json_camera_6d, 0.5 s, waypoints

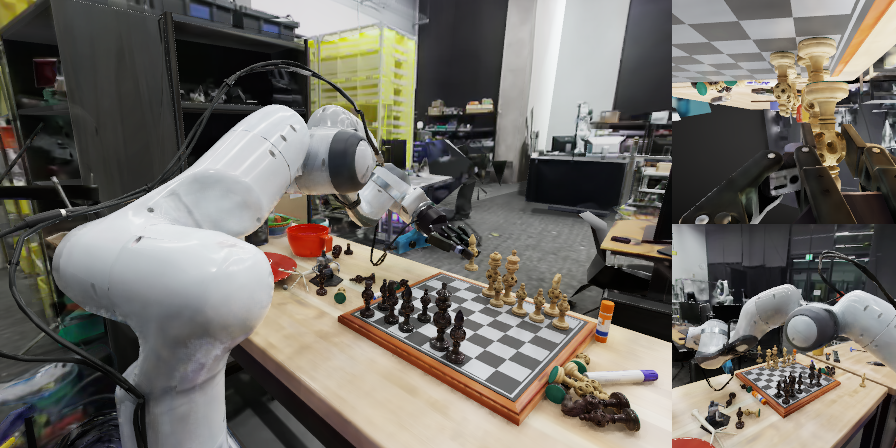R 325 70 881, 54 56 -63, 82 -16 55, 26. Camera 398, 0 -97 -25
{"arm": {"position": [0.325, 0.070, 0.881], "rotation": [-0.205, 0.815, 0.542, 0.816, -0.163, 0.554], "gripper": 0.026}}

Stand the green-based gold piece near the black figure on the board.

{"arm": {"position": [0.334, 0.119, 0.878], "rotation": [-0.223, 0.800, 0.556, 0.816, -0.159, 0.556], "gripper": 0.000}}
